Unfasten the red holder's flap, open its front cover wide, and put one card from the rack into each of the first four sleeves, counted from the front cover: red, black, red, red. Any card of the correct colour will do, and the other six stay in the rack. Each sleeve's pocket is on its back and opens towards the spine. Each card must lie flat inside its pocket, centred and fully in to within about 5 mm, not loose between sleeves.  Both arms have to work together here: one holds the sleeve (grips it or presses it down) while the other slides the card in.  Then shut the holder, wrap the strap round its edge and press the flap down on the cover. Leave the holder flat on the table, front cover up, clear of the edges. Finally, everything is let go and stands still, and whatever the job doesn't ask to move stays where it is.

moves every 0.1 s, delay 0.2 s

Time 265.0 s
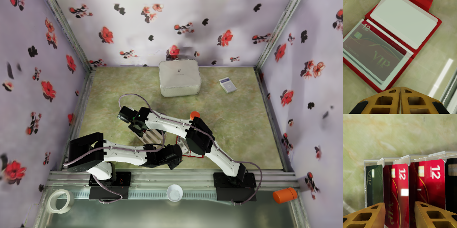C559 R456722363484589542568480571028 L508729323552578533552501415000

R501508498
R501508498
R501507498
R501506498
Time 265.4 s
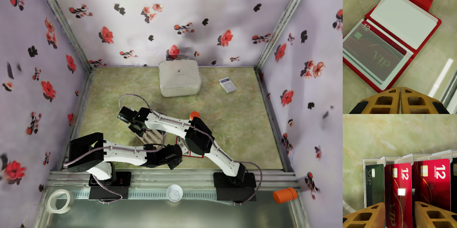C559 R456723363484590541568479571028 L508729323552578533552501415000

R501504498
R501504498
R501504498
R501504499
R501503499
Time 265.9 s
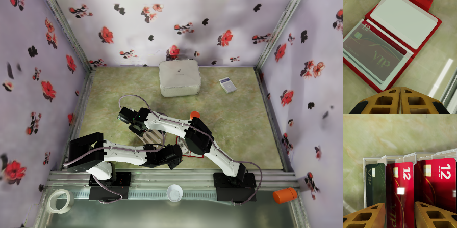C559 R456724362485590541568480571028 L508729323552578533552501415000

hold
hold
hold
hold
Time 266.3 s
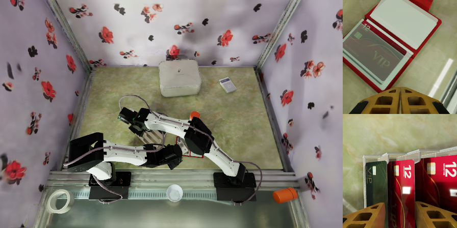C559 R456725362485590540567480571028 L508729323552578533552501415000

hold
R499500500501500500491
R499501500500500500491
R500502501500500500486
R500503501500501499490
R500502501500500500485
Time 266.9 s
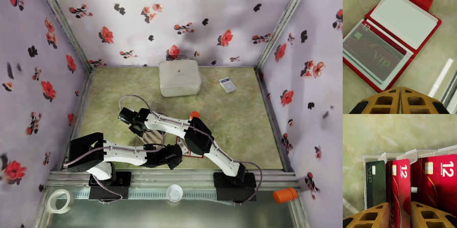C559 R456725362485590540567480571017 L508729323552578533552501415000

R499500501501500500490
R502502501
R502501502
R502501502
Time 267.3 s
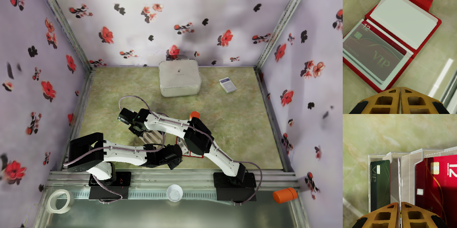C559 R456726362484590540567480571000 L508729323552578533552501415000

R502501501
R502501501
R502501501
R502501501
R502501501
R502501501
R502501501
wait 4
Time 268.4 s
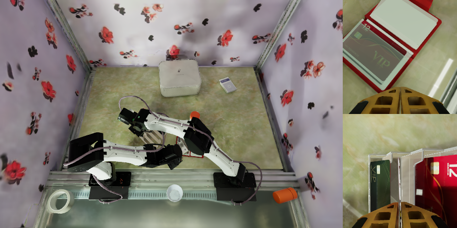C559 R456726362485590540567479571000 L508729323552578533552501415000

hold
R498500498
R496499495500499500500
R495497494
R494494495500499502500
R493485496500499504500
R493476496501499506500
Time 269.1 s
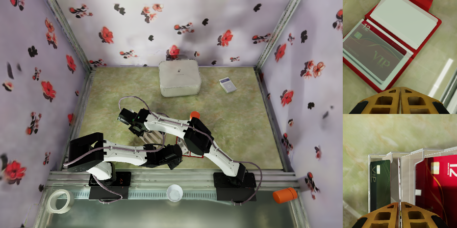C559 R456726362485590541567478571000 L508729323552578533552501415000

R492460494502498509500
R490444492503498512500
R490427485504496515500
R490428486504496515500
R489417481505495518500
R490432485504496515500
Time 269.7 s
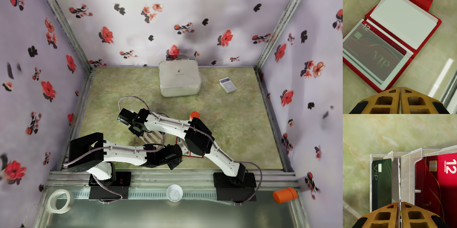C559 R456722361484589542567479571000 L508729323552578533552501415000

R506441487503497512500
R521446490502498510500
R532445492502498510500
R517443497503498513500
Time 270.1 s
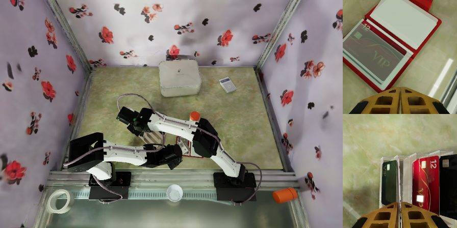C559 R457712357479588543566480572000 L508729323552578533552501415000

R515442500503502515500
R519447502501506515500
R531452500500509514500
R522454501500508514500
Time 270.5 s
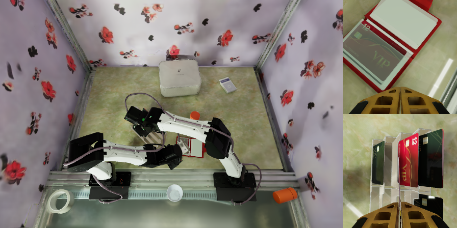C559 R467706354479588543566480572000 L508729323552578533552501415000

R524455502500509514500
R528460502500511514500
R539465502498513513500
R527464502499510513500
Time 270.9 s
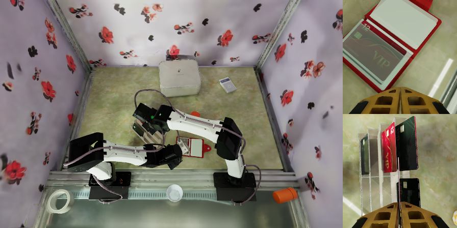C559 R476702355481588544572482567000 L508729323552578533552501415000

R526465503500510514500
R529470502499511513500
R538475502498513513500
R525471504500510514500
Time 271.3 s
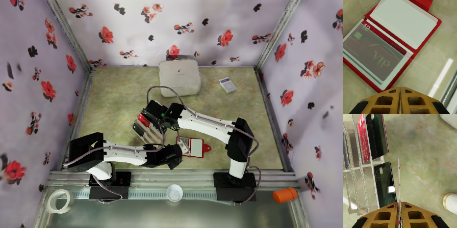C559 R490701356485588545580484558000 L508729323552578533552501415000

R524471501500509514500
R525474499499510514500
R533477498499511514500
R523475499500509514500
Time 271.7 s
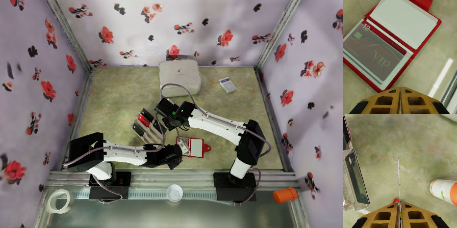C559 R502701357489589545587486548000 L508729323552578533552501415000

R523476496500509514500
R524478494499509514500
R534482491498511514500
R524479494500509514500
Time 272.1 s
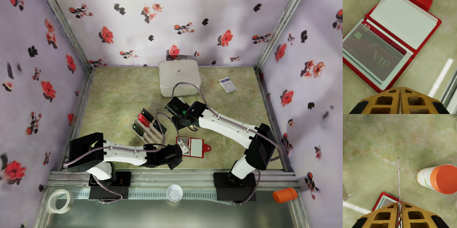C559 R512700358492589545591489539000 L508729323552578533552501415000

R523480491500509513500
R525483489499509513500
R534487486498511512500
R525484489499509511500
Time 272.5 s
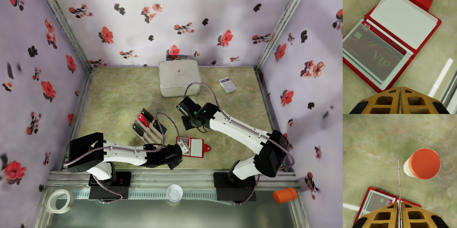C559 R522700357493589545595492529000 L508729323552578533552501415000

R523486488499509511500
R524491487499509512500
R534497485498512512500
R522491488500508511500
